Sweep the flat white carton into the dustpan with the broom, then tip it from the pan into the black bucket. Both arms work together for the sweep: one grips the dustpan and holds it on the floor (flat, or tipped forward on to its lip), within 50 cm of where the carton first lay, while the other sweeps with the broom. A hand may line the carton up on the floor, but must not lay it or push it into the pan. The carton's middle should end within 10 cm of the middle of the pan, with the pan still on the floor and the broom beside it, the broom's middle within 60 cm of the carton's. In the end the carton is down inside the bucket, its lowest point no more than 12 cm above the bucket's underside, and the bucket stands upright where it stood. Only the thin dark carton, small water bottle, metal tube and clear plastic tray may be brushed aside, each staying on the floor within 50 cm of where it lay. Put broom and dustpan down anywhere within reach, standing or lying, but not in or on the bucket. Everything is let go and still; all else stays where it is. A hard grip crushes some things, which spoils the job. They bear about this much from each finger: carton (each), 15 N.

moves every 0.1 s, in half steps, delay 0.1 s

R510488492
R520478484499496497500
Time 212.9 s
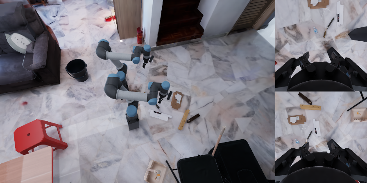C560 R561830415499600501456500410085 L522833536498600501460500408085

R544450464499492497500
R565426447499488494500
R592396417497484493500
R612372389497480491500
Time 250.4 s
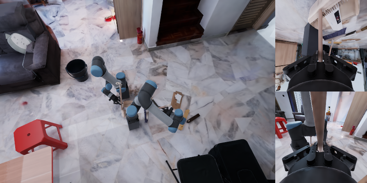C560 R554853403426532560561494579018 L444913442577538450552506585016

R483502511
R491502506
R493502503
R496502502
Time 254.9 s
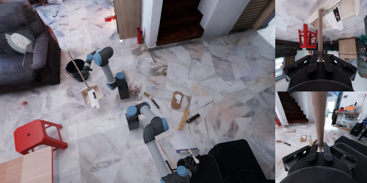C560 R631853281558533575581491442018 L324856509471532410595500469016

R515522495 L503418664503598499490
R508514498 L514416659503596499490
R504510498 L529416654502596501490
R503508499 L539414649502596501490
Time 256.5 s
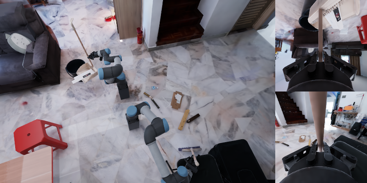C560 R633856280558532575580492441018 L339824565407536504497503400016

L502498504
hold
hold
hold
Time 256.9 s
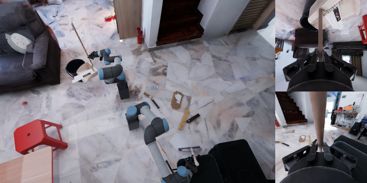C560 R633856280558532575580492441018 L340824565407536505496503400016

hold
hold
R500498500500500500540 L497500512500502500490
R498498499500500500540 L495500526500504500490
R498498499500500500540 L491500558502510497490
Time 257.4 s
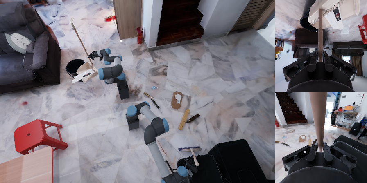C560 R633856280558532575580492441018 L340824566407536505495503400016

R499498497500500500540 L486498588503516495490
R492496490500500500540 L477498631504524493490
R486494481500500500540 L471496662505530492490
R472486463500500500530 L467496691507534490490
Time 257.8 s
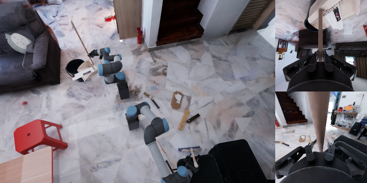C560 R632855280558532575580492441058 L338824578408538513488504401016

R459482445500500500527 L463496707507538490490
R448480433500500500522 L455494714509540487490
R440478423502500501510 L448492716510540485490
R446484432 L423484674514534475490
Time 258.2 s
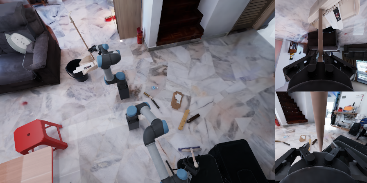C560 R627851273558533574580491441085 L334824603414542528472508404016

R453488441 L402476632516528468490
R469496459 L381470570519518460490
R481502474 L366466523518510454490
R488508485 L356466487518504450490
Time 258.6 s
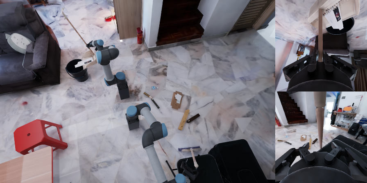C560 R622848267558533575580492441085 L322822617425552540464518409016

R494510491 L350468467519502448490
R496512495 L347472456519500448490
R499512497 L348474452519500448490
R500510500 L360478452516498453490
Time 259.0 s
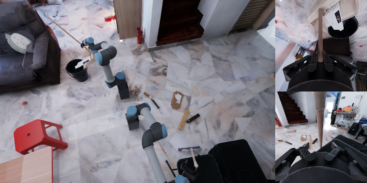C560 R621849266558532575580492441085 L305818614438564545468532411016

R500506500 L372480455516498458490
L398484463512498467490
L419488471510498473490
L446492480506498483490
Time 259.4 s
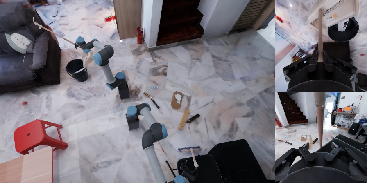C560 R621849266558532575580493441085 L291817609449571549475542413016

L465496487505500489490
L479496491502500494490
L486498496
L491498496
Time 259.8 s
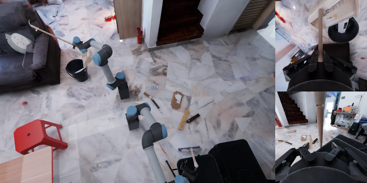C560 R621850266558532575580493441085 L287816608452572550476544414016

L494498498
L494498498
hold
hold
